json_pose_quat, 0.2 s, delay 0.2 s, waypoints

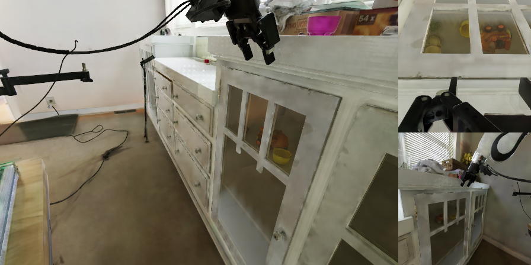R 636 -58 -53, 50 -11 -86, 23 97 1, 78. Camera 216 -380 -4, 53 72 -44, 81 -59 1
{"arm": {"position": [0.636, -0.058, -0.053], "rotation": [0.262, 0.113, 0.958, -0.024], "gripper": 0.078}}

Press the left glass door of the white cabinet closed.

{"arm": {"position": [0.613, -0.057, -0.057], "rotation": [0.253, 0.114, 0.960, -0.028], "gripper": 0.088}}
